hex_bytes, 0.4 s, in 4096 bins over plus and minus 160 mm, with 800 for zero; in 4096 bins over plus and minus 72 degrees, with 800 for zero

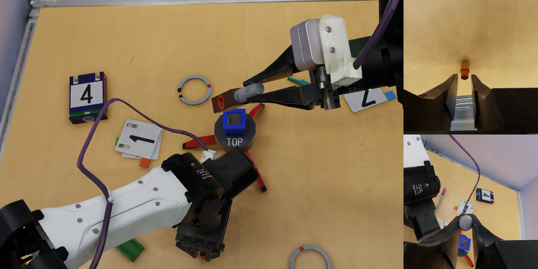R 14 483 289, -98 17 -7, -13 -40 91, 18. L -82 818 169, -1 100 0, 97 1 -25, 21. Camera 854, -9 90 43, 99 10 0

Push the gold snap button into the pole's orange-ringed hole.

800800800800800800F517917B86E68157D6813FFF
